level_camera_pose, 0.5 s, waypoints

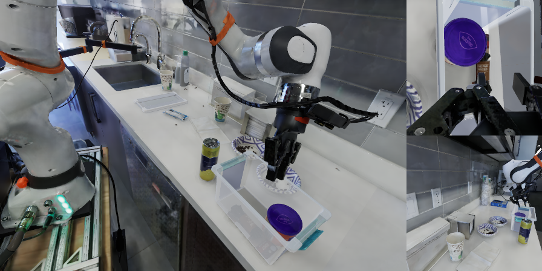R 210 341 348, -13 88 -46, -77 -38 -51, 40. Camera 514, 5 56 82, 100 -9 0
R552585337487588454423462449040

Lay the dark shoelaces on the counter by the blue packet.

R542588333485588454425460448040
